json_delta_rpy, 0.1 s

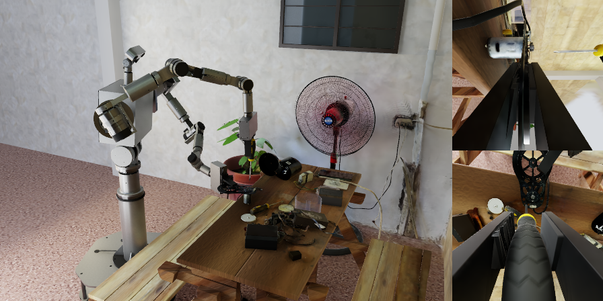R 535 -175 263, 5 2 -100, 19 98 3, 30. L 459 -108 65, 67 -74 1, 0 1 100, 7. Camera 617 -1835 875, -10 93 -34, 99 11 0

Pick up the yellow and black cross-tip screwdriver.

{"right": {"position": {"x": -0.6, "y": -1.9, "z": 1.9}, "rotation": {"roll": 0.2, "pitch": 0.6, "yaw": -5.3}, "grip": 0.00}, "left": {"grip": 0.01}}
